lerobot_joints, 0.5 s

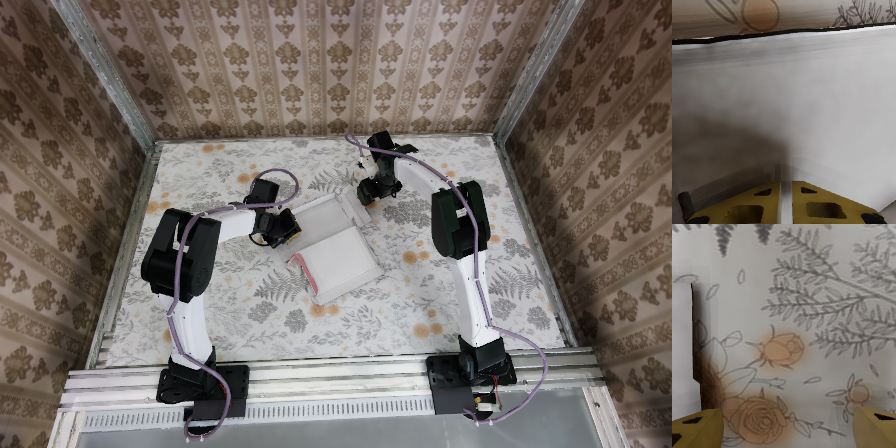R joints 19 136 111 -48 -2 -7, 499 -130 27, 26 12 -96, 44 -90 0, 55. L joints -20 113 64 -14 21 -49, 386 105 14, 27 -47 -84, 34 -77 54, 0. Camera -146 25 935, 52 -3 -86, -5 -100 1
{"right_j1.pos": 18.8, "right_j2.pos": 136.1, "right_j3.pos": 111.3, "right_j4.pos": -48.1, "right_j5.pos": -1.8, "right_j6.pos": -7.4, "right_grip.pos": 59, "left_j1.pos": -19.5, "left_j2.pos": 112.8, "left_j3.pos": 63.7, "left_j4.pos": -14.3, "left_j5.pos": 20.6, "left_j6.pos": -49.3, "left_grip.pos": 0}

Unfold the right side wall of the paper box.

{"right_j1.pos": 21.0, "right_j2.pos": 135.6, "right_j3.pos": 110.5, "right_j4.pos": -47.7, "right_j5.pos": -1.4, "right_j6.pos": -5.2, "right_grip.pos": 60, "left_j1.pos": -19.4, "left_j2.pos": 114.4, "left_j3.pos": 62.1, "left_j4.pos": -15.8, "left_j5.pos": 19.3, "left_j6.pos": -48.6, "left_grip.pos": 0}
